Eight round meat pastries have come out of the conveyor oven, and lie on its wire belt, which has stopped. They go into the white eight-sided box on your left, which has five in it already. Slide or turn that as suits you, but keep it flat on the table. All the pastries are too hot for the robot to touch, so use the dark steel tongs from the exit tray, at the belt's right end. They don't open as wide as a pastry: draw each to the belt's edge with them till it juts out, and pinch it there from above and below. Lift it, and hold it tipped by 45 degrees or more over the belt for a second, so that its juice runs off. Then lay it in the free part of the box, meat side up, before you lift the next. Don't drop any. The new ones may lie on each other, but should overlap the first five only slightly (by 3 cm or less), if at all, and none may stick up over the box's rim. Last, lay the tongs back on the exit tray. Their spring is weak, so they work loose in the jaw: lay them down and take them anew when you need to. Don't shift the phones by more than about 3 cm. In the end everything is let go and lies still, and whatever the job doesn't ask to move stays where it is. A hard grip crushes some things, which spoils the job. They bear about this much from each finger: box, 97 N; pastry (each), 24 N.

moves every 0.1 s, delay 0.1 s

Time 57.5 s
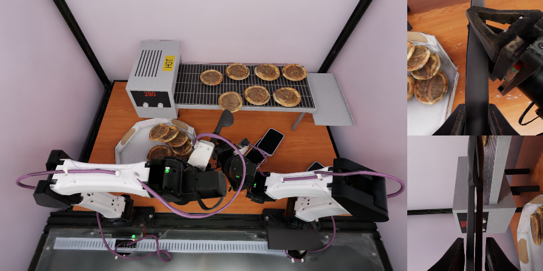C559 R504656346459505591499600494020 L497656317528567569594497466018

R501503503500500501535 L502501498
R501502504500500501532 L502501498
R503499504501501502510 L502502498
R503495506501501503500 L504503500498502501500
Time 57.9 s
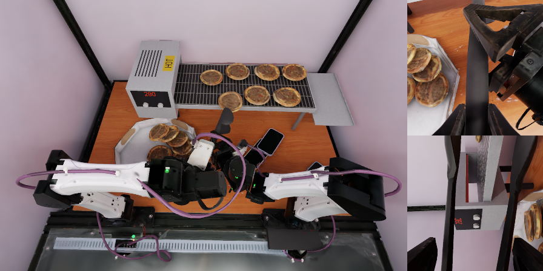C559 R503658345457506590501600494063 L497655317527566570594497466018

R503497508501500502500 L507502503
R505498515 L510503509
R509498522 L513504515498502499500
R510501523501501502495 L515508516497501498500
